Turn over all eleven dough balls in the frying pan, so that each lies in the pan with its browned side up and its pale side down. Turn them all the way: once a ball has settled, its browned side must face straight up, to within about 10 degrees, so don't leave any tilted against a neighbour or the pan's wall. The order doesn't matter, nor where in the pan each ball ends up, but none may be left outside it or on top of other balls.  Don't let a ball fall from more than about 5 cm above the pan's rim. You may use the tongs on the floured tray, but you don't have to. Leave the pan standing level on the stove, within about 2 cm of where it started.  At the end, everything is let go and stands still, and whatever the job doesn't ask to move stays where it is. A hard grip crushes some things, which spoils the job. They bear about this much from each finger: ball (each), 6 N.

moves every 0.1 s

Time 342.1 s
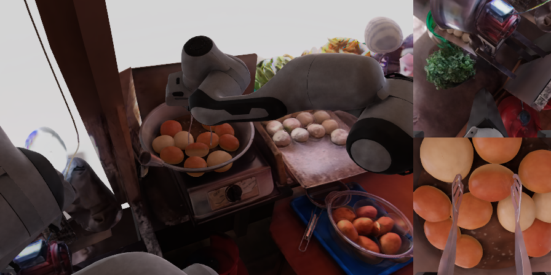C542 R496672473500593537400501498058e587605377 L425647338501600500549500587078e520604265

R495493502
R498494499
R500496498
R502499498
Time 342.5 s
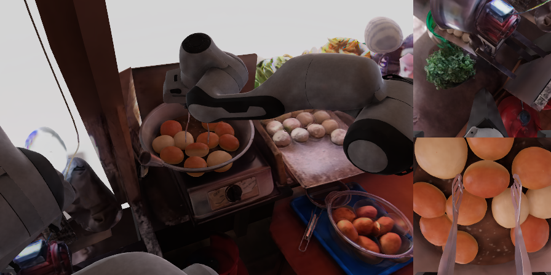C542 R495670474499593537400500497058e586606378 L425647338501600500549500587078e520604265

R503500498
R503500498
R503500498
R503500498
R502500498
R502500498
R502500498
R502500498
R502499498
R502499498
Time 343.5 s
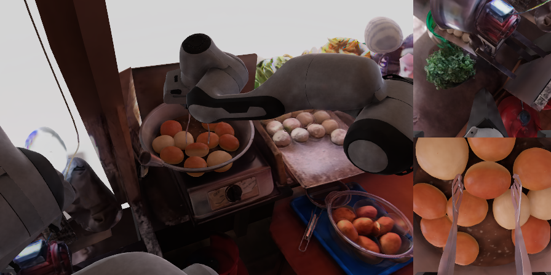C542 R495670473499593537400500497058e586606378 L425647338501600500549500587078e520604265

R501498499
hold
hold
hold
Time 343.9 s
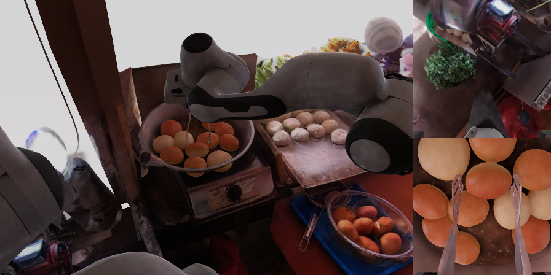C542 R496670473499593536400500497058e586605377 L425647338501600500549500587078e520604265

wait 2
R497500503502500500500
R496498507
R496506506
R496514505
R495521504
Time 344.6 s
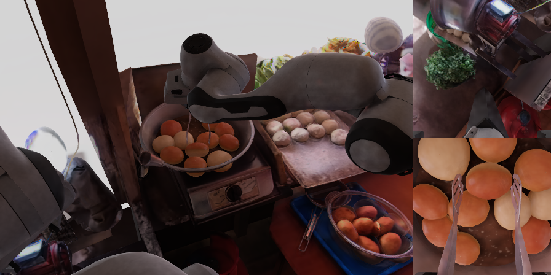C542 R496671473499593537400500497058e586605377 L425647338501600500549500587078e520604265

R495526503
R495522504
R496520504
R496516505
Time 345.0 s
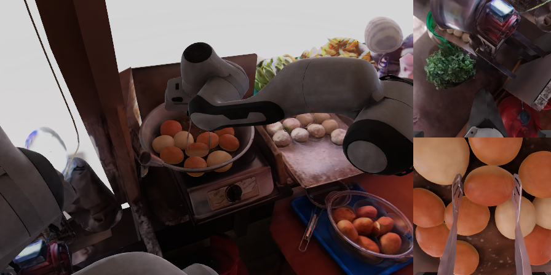C542 R496677472499593536400501496058e586606378 L425647338501600500549500587078e520604265

R496515505503501501500
R495513505503501501500
R495513504503501500500
R495514504503501500500
